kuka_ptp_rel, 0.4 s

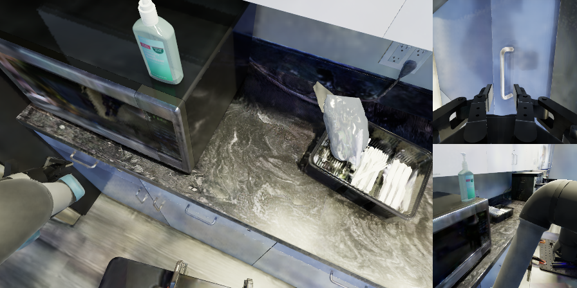R joints -125 -36 97 -173 -130 -32, 421 558 113, 69 -14 -71, 70 -14 70, 30. Camera 158 -32 984, 48 11 -87, 23 -97 0

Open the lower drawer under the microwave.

PTP_REL {A1 -0.95, A2 2.59, A3 -2.13, A4 -1.19, A5 0.36, A6 -1.15}
